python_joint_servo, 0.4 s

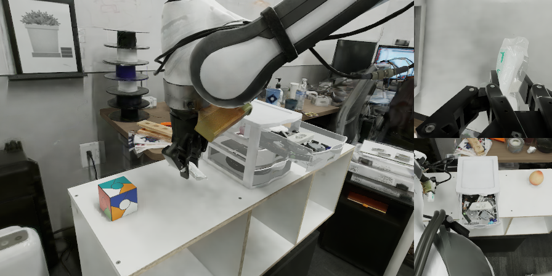R joints 10 42 14 -87 -26 129 20, 682 232 69, 11 -15 -98, -27 95 -17, 29. Camera 267 532 366, 71 -59 -39, -61 -79 7
arm.servo_j([0.179, 0.733, 0.242, -1.527, -0.461, 2.250, 0.354])
arm.gripper.move(0.029)

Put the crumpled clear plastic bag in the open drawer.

arm.servo_j([0.080, 0.284, 0.266, -1.974, -0.523, 2.334, 0.019])
arm.gripper.move(0.000)
